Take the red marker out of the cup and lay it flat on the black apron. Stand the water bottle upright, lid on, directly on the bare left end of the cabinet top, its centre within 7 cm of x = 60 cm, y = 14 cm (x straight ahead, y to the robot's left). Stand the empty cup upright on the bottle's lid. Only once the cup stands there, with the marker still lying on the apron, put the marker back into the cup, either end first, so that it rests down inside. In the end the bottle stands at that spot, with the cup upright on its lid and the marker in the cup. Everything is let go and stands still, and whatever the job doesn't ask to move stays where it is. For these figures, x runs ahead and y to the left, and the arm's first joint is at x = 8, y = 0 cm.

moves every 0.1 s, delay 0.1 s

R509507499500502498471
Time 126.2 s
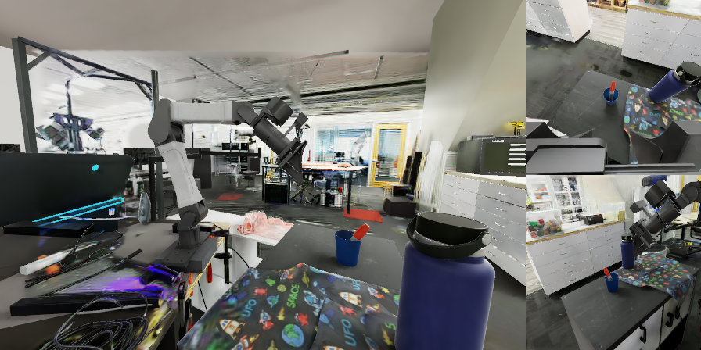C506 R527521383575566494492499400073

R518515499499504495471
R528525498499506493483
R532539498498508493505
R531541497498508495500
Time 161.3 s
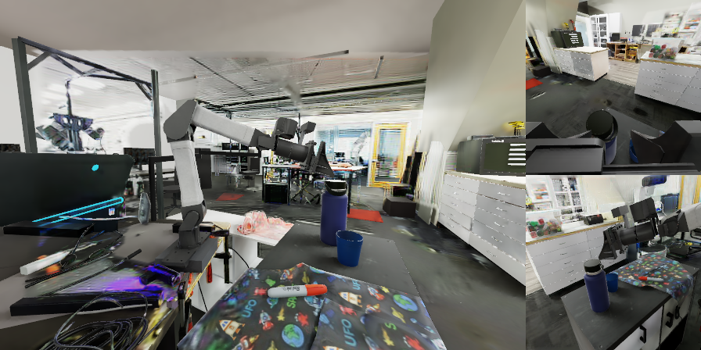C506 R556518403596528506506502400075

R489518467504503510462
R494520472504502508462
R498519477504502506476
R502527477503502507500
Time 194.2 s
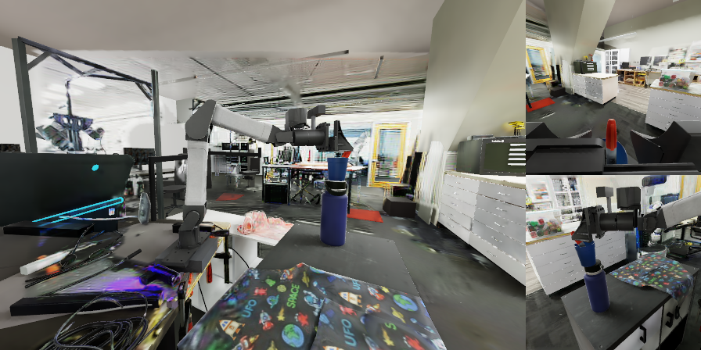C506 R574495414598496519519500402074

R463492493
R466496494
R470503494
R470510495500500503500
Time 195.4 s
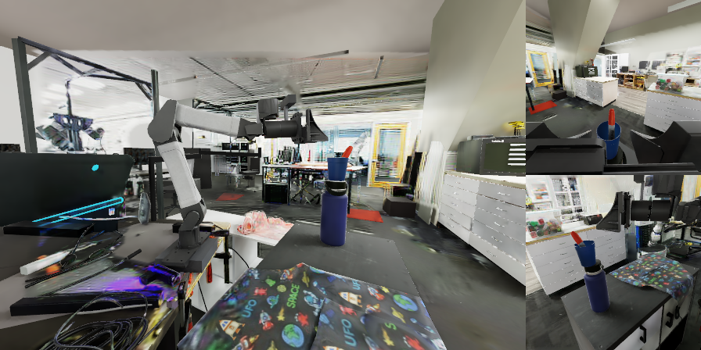C506 R551487410598492519519500402074

R488509498
R489508498
R492508499
R495509499
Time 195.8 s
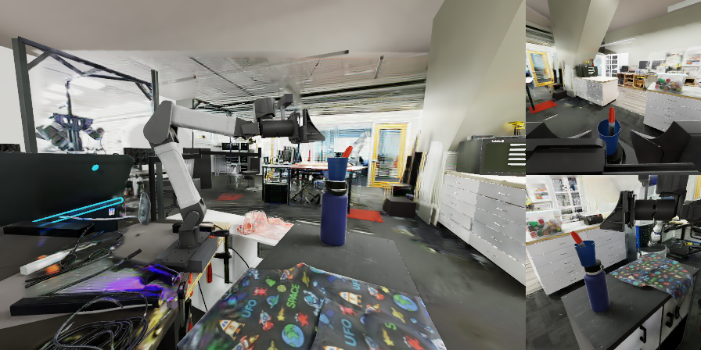C506 R548487410598492519519500402074

R496510499
R497510499
R497510499
R497508500
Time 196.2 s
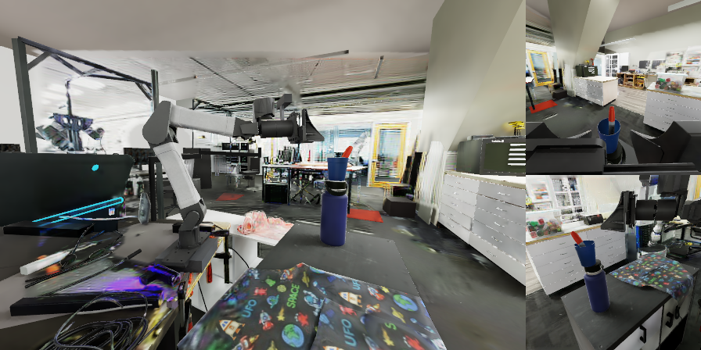C506 R548488410598493519519500402074

R498504500
hold
R499498500
hold
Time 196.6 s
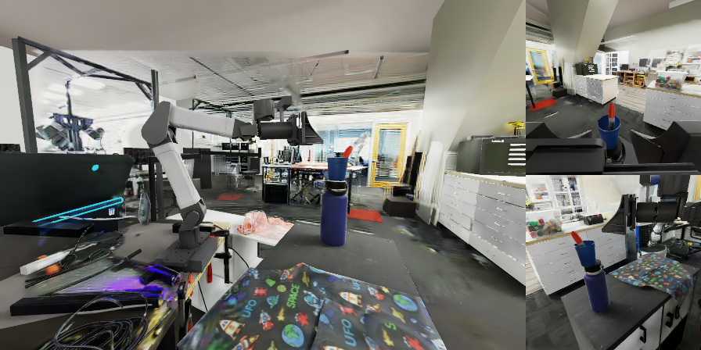C506 R547490410598495519519500402074

hold
hold
hold
hold
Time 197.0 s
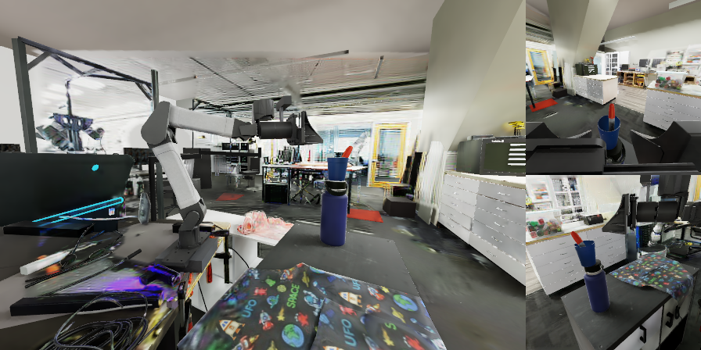C506 R547489409598494519519500402074

hold
hold
hold
hold
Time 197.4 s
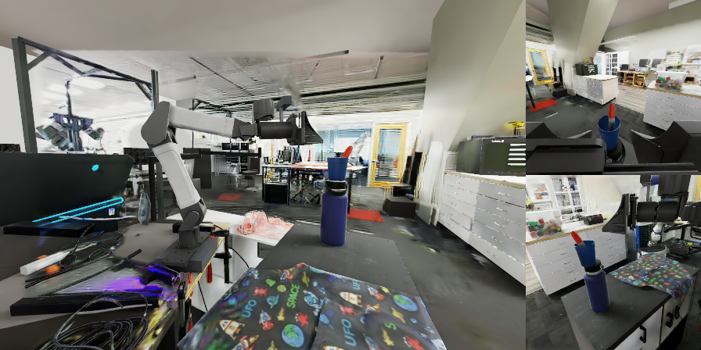C506 R547489409598494519519500402074

hold
hold
hold
hold
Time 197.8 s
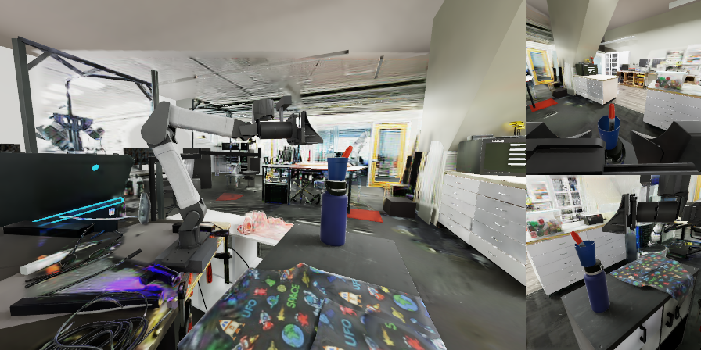C506 R547489409598494519519500402074

done
